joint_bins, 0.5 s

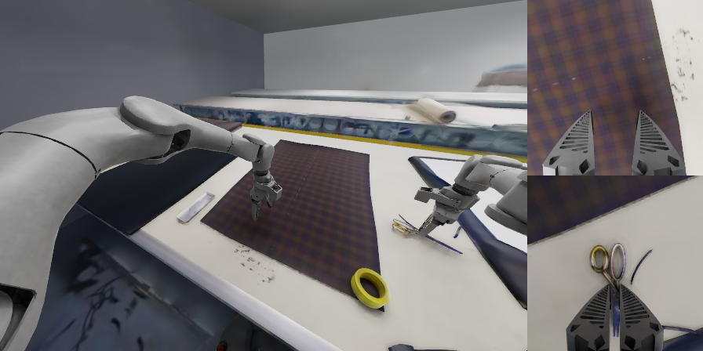R joints 16 -58 -72 -22 0 -9 78, 460 -665 35, 0 1 -100, 69 -72 -1, 19. L joints -50 14 127 -73 -25 8 -61, 556 50 62, 1 1 -100, -75 66 0, 100. Base. Camera 52 26 633, 82 2 -57, 1 -100 -2

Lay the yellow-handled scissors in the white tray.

145 93 97 65 148 97 129 0 128 128 128 128 128 128 128 216 128 128 128
